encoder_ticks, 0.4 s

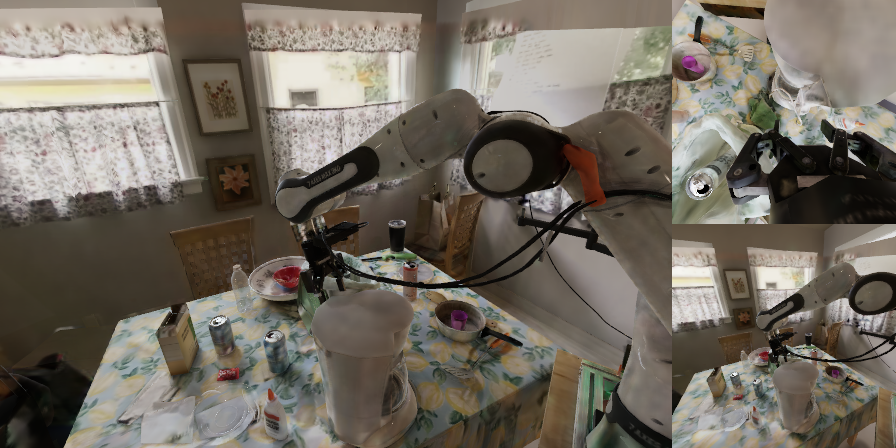R joints 11 38 -6 -80 7 95 2, 612 91 265, -38 3 -93, -5 100 5, 75. Camera 158 552 722, 63 -68 -36, -75 -66 -7
2177,2478,1977,1142,2126,3133,2069,75

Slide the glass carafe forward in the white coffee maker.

2226,2587,1989,1220,2081,3149,2061,75
